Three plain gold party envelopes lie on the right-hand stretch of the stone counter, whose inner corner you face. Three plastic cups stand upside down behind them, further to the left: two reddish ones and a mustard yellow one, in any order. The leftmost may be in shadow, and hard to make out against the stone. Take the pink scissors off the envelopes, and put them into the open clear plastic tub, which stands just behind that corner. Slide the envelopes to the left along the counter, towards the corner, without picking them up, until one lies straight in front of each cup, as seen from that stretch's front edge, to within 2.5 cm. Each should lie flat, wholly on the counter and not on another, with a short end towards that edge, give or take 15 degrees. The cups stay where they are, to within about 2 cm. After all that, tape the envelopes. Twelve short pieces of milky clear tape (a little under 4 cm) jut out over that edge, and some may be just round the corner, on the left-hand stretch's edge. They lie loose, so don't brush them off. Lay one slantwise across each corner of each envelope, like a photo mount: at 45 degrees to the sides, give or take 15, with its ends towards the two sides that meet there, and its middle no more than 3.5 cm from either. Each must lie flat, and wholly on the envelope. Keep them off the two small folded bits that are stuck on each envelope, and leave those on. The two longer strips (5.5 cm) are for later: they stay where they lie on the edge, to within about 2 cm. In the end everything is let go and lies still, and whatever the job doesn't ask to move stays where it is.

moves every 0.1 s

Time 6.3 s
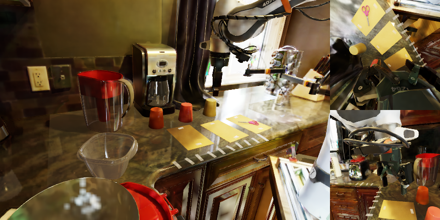C522 R560560445503600508481509402085e644458362

R505503503500500499460
R511507506499499498460
R527516515498498496460
R541525524497497494461
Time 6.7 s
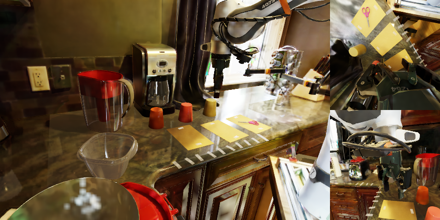C522 R564563446505600507481507402059e643458363

R557534534497496492470
R566540540496496490479
R569543543496495490489
R569545544496495489500
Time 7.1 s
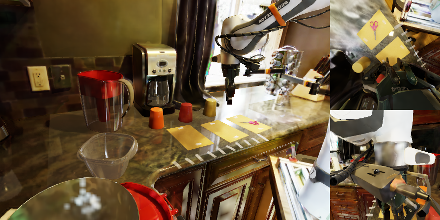C522 R584574456514599501484504401033e639458367

R567548543496494489500
R565550543496494489500
R559549541497494490500
R553546540498495491500
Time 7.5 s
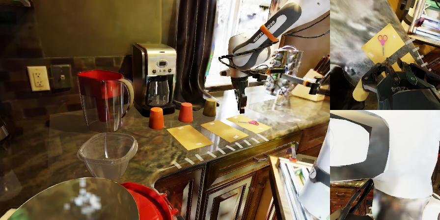C522 R604589465523597497489500401033e631459376

R539535533500496494500
R528525527500497496500
R514513519501498498500
R506504513
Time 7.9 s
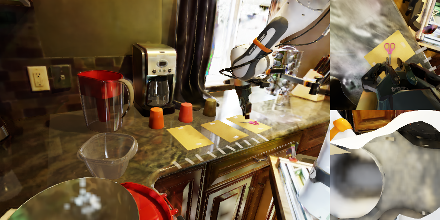C522 R613597471528596496490499400033e624461383

R500499510
R499497508
R499497507
R500498506
